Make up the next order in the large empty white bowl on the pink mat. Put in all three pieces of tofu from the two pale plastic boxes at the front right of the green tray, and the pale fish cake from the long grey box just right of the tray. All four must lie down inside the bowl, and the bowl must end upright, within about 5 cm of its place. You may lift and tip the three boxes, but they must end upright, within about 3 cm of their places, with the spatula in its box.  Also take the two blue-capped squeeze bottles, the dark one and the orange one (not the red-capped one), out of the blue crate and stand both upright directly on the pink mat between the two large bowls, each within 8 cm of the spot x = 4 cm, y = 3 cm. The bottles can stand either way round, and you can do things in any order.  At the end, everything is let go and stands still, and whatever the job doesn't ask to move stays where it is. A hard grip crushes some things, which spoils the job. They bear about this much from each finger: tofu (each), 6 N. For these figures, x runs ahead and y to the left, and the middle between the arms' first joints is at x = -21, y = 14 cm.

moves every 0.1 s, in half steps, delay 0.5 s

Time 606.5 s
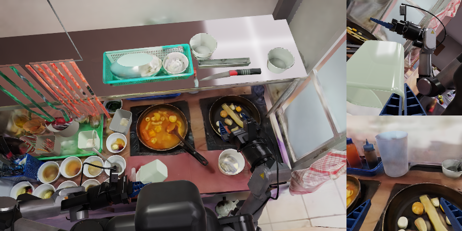C565 R557736356465531589593505535101e561756249 L476737288596495526518437424003e369689253

L518486503498518530498
L518486503498518530498
L516486503498520530498
L512486505500520532498
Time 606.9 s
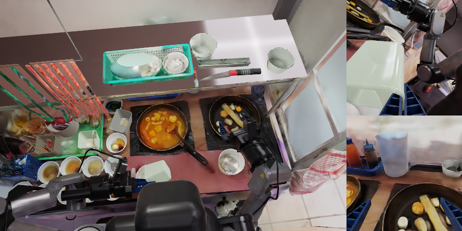C565 R557736356465531589593505535101e561756249 L479736289597518514522433429002e371678254

L508486507502520532498
L503486508502520530498
L497486510500518532498
L495486510502518532498
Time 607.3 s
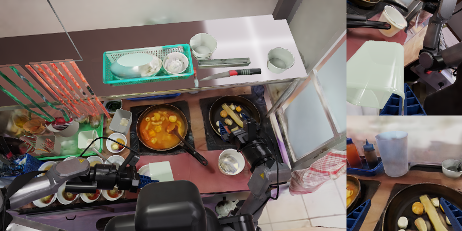C565 R557736356465531589593505535101e561756249 L482734290592539500528434430002e375669258

L493484512504520532498
L489484511502518532498
L485484513504518532498
L483484511506518533498
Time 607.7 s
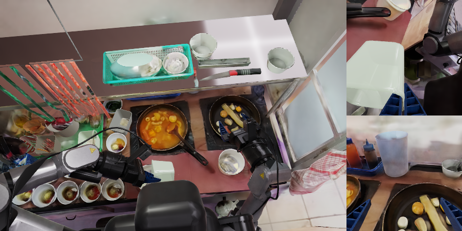C565 R557736356465531589593505535101e561756249 L483732290580559487533439428002e384657265

L481482511506518531498
L479482512506518531498
L487488509505510518498
L487488507505508516498
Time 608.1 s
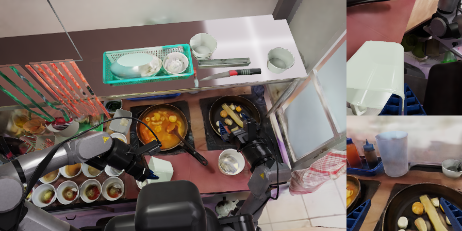C565 R557736356465531589593505535101e561756249 L481729292561576477536447423002e397647269

L479486508504512522498
L483486509504512520498
L483486509505510518498
L479486508507512519498
